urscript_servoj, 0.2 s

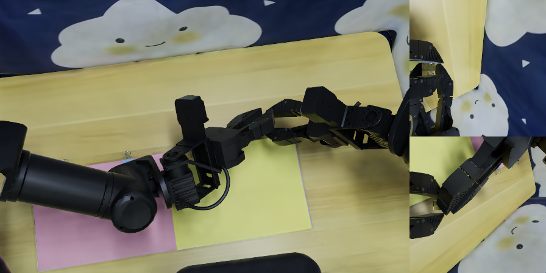R joints -25 -79 40 -136 -60 41 16, 372 -143 101, 27 59 -76, 91 -42 0, 32. L joints 91 149 51 -129 122 -36 30, 380 -125 125, 46 -70 -55, -34 -71 62, 22. Camera 156 25 1018, 22 -3 -98, -13 -99 0
servoj([-0.4354, -1.3825, 0.6998, -2.3675, -1.0493, 0.7174, 0.2730]) # right
rq_move(178) # right
servoj([1.5832, 2.5928, 0.8946, -2.2525, 2.1328, -0.6199, 0.5315]) # left
rq_move(202) # left

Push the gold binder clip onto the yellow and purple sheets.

servoj([-0.4323, -1.3877, 0.7011, -2.3644, -1.0494, 0.7161, 0.2790]) # right
rq_move(168) # right
servoj([1.5824, 2.5905, 0.8947, -2.2511, 2.1342, -0.6223, 0.5360]) # left
rq_move(208) # left
